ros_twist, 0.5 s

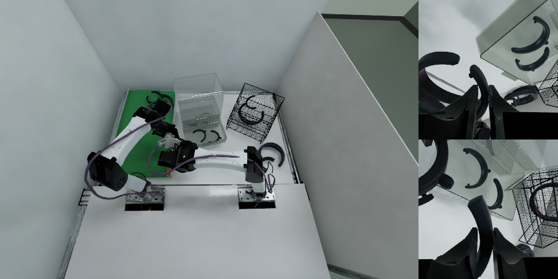R 193 49 230, 85 0 -53, 44 -57 69, 14. L 254 141 203, 21 -18 -96, 87 -43 26, 10. Camera -164 1 964, 47 -4 -88, -2 -100 4

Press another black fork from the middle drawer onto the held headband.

right_twist: {linear: {x: -0.004, y: 0.002, z: -0.003}, angular: {x: -0.02, y: 0.00, z: 0.02}}
right_gripper: {position: 0.000}
left_twist: {linear: {x: -0.004, y: -0.006, z: 0.000}, angular: {x: 0.00, y: 0.00, z: -0.02}}
left_gripper: {position: 0.000}
